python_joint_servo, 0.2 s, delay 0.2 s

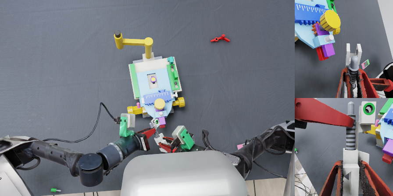R joints -1 141 -18 -87 -76 80, 238 -18 188, 45 73 -51, 63 -67 -39, 18. L joints -11 137 -21 -103 -68 65, 280 23 213, 43 -73 -53, -26 -66 70, 11. Camera 169 47 1035, 26 -3 -97, -10 -99 0
right.servo_j([-0.014, 2.462, -0.315, -1.515, -1.332, 1.395])
right.gripper.move(0.018)
left.servo_j([-0.201, 2.396, -0.370, -1.801, -1.195, 1.141])
left.gripper.move(0.011)

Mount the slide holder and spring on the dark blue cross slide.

right.gripper.move(0.000)
left.servo_j([-0.184, 2.404, -0.366, -1.789, -1.207, 1.149])
left.gripper.move(0.008)
